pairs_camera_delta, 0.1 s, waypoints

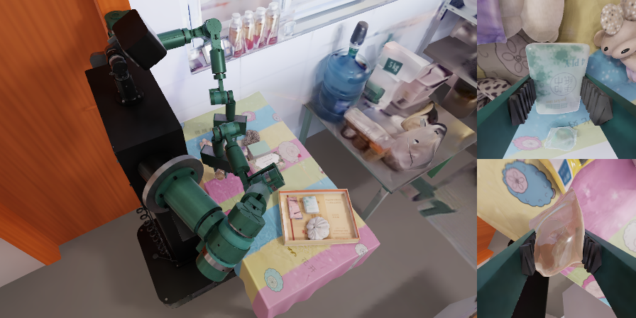R -76 65 1389, 2 53 85, 93 30 -21, 40. L -42 -91 1527, -3 57 82, -100 -7 1, 49. Camera 1230, 0 -58 -81

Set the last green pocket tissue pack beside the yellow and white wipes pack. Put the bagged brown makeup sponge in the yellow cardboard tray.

R: position x=+17 y=-11 z=-35 rotation rx=+0.2 ry=+0.4 rz=+0.0 grip=-40 | L: position x=+1 y=-14 z=-20 rotation rx=+0.4 ry=-0.3 rz=-0.2 grip=-42
